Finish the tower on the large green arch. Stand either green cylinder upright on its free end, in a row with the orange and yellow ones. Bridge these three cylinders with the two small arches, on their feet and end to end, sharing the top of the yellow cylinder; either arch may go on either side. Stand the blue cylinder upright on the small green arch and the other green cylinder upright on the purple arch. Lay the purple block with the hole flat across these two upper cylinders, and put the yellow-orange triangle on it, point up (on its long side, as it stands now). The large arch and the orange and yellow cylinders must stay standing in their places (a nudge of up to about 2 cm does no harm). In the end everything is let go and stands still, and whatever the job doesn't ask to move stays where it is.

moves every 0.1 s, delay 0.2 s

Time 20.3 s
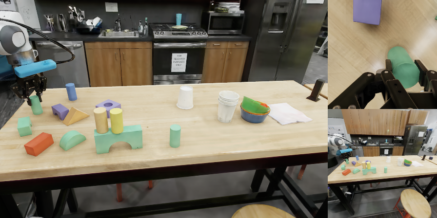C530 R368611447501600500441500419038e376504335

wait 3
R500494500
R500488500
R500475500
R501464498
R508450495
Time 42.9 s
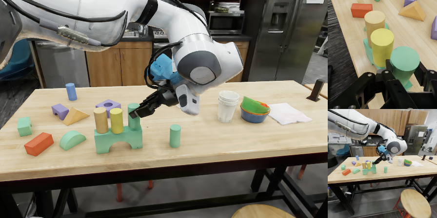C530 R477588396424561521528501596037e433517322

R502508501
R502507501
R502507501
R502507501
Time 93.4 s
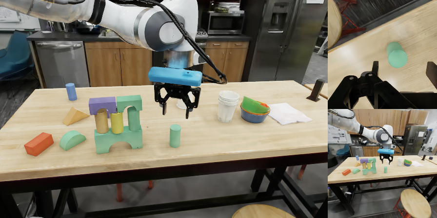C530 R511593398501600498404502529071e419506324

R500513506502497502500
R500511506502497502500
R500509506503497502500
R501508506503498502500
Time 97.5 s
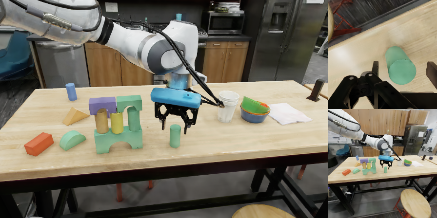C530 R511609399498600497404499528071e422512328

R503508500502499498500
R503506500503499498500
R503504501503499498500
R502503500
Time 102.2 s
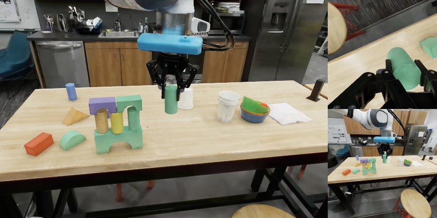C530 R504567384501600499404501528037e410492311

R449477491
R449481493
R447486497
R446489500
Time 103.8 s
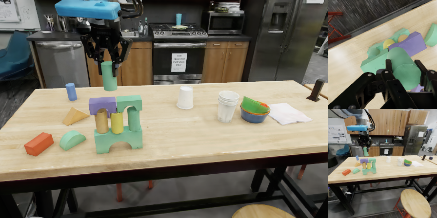C530 R462555390498600497404499528037e394481295

R487508502503499498490
R488508501503499498490
R489507500503499498490
R491508500503498498490
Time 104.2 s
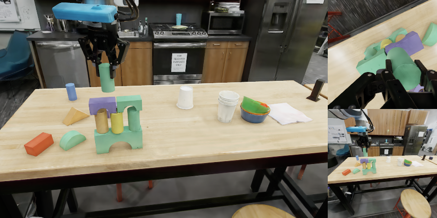C530 R460556391498600497404499529037e393481294

R491508500503498499490
R492507499503498499490
R493505499503499499490
R493503500503499498490
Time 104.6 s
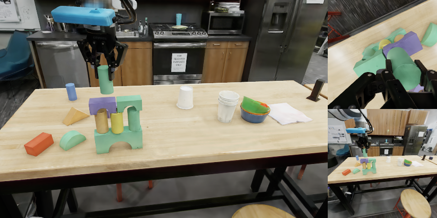C530 R459558391499600497404499529037e393481294

R493502500504499498490
R493502500504499498490
R493503499503498499490
R493502497
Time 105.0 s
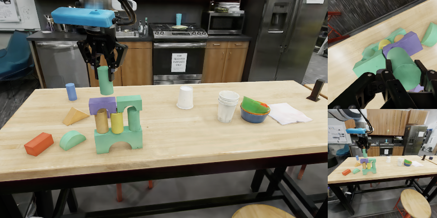C530 R459558391499600497404500529037e393481294

R495502497
R498502498
R500502499
R501502500
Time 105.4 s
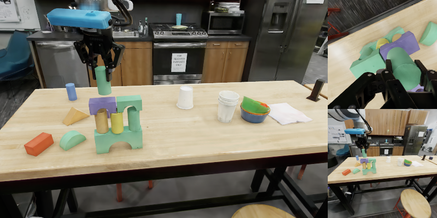C530 R458559391500600500404500528037e392480292

R502501501
R502500501
R502500501
R502500501
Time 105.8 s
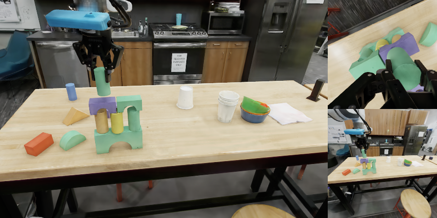C530 R457559390500600500404500527037e392480291

R502500501
R502500501
R502500501
R502500501
R502500501
R502500501
R502500501
R502500501
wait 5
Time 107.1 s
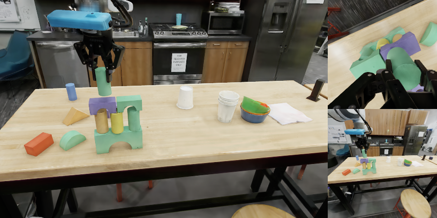C530 R458559391500600500404500527037e392480292

hold
R499501500
R498502500500500501490
R498505500500501502490
R498507501
R498510501
R497511501
R497509501
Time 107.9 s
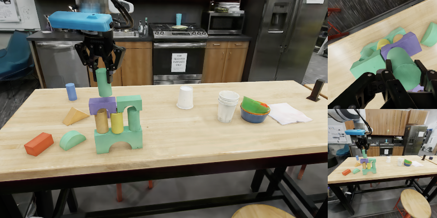C530 R458560391500600499404500527037e392480292

R497509501
R497510501
R497508502502500502490
R496507502503500502490
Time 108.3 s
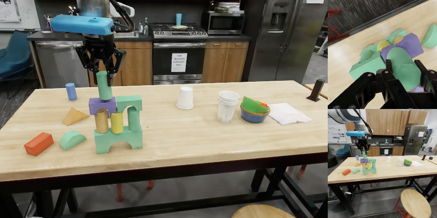C530 R458562391499600498404500527037e393481293

R496505502503500502490
R496504502503501501490
R496504502503501501490
R496504501503501501490
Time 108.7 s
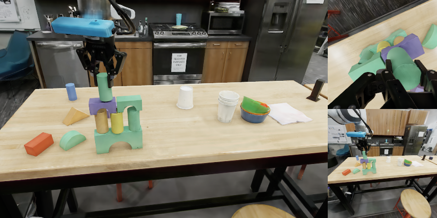C530 R458563391499600497404499527037e393481294

R496503500
R497501499
R498499498
R498499498
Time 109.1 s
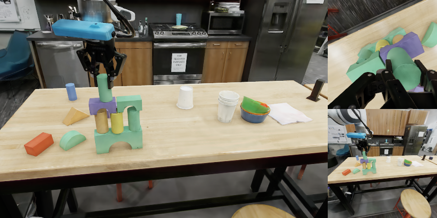C530 R458564392498600499404498528037e393481294

R498499498
R499499499
hold
hold
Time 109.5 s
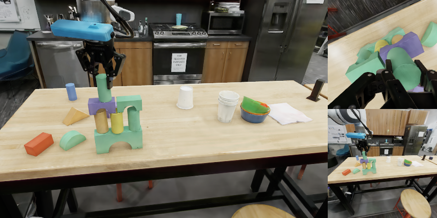C530 R458564391498600500404498528037e393481293

hold
hold
R500500500500500500535
R500500500500500500535
R500500500500500500535
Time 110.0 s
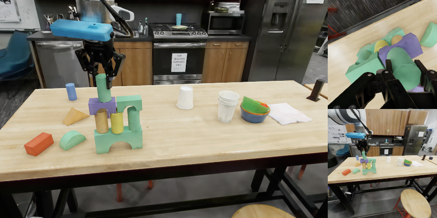C530 R457564391498600500404498528037e393480292

R500500500500500500528
R500500500500500500518
R500500500500500500509
R500500500
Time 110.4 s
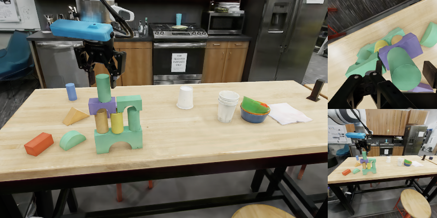C530 R457564391498600500404498528067e393480292

hold
hold
R500500500
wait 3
R499493499
R499487497
R498476497
R498467497
R496461505
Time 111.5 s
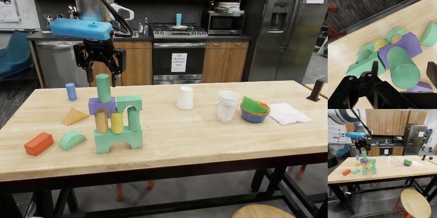C530 R457563391498600501404498528072e392480292

R495459514
R490468528498502500500
R486479538498503500500
R482493545498504500500
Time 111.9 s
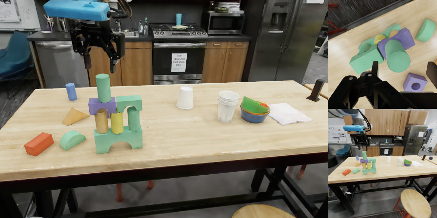C530 R457552393499600504404498527072e392480291

R480502548498505500500
R480508548498506500500
R480510547498506500500
R479512547499506499500
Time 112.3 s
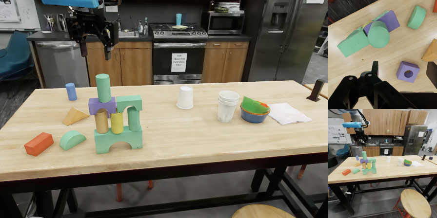C530 R451548404499600506404498529072e392481296

R479513547500506499500
R478515546501506498500
R477516545502507498500
R476518544502507498500
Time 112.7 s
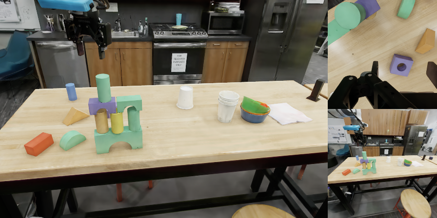C530 R444551415500600506406498533072e392484303

R475518543502507498500
R475519542502507498500
R475520542502507498500
R475522541502507497500
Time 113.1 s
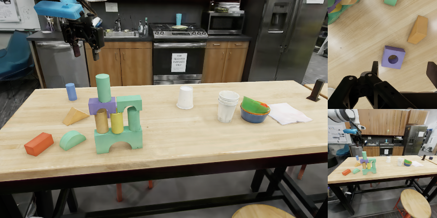C530 R436556427501600510408497538072e392486309

R475523540501507497500
R475523539501506496500
R475523539501506496500
R476524539501506495500
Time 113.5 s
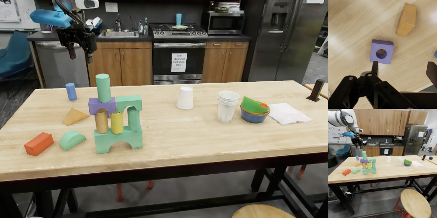C530 R427562437502599513410496543072e390488314

R476524538501507495500
R476525538501507495500
R476526538501506495500
R475526538501506495500
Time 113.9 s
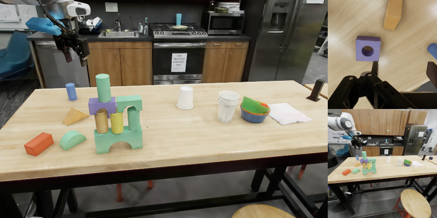C530 R419568446505599516412496548072e388492320

R475527538501506495500
R475528537501505495500
R475528537501505495500
R475528537501505495500
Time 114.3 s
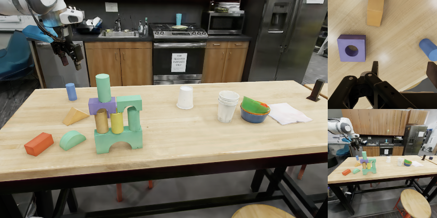C530 R410575455507598518415497552072e386496326

R474529537501505495500
R476528535501504495500
R478527533501504495500
R482524529500503495500
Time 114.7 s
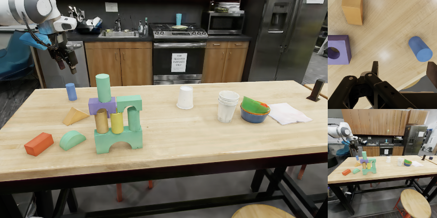C530 R402582464509598519417497556072e383502333

R484522526500502496500
R487519523500502496500
R488518520499502496500
R492514516499501496500
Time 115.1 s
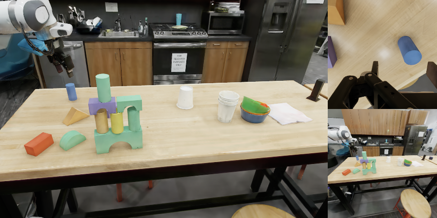C530 R396588470511597520418497557072e381508339

R493513513499501496500
R494512511498501496500
R494511509498501497500
R494511508498501497500
